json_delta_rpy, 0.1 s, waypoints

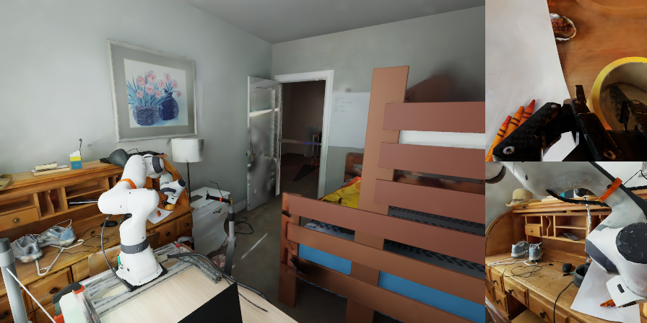R 639 -493 206, 70 5 -72, 7 -100 -1, 32. Camera -1081 362 971, 68 -70 -21, -72 -70 0

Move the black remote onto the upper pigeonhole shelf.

{"arm": {"position": {"x": -2.7, "y": 2.2, "z": 27.5}, "rotation": {"roll": 0.0, "pitch": -0.1, "yaw": 0.4}}}
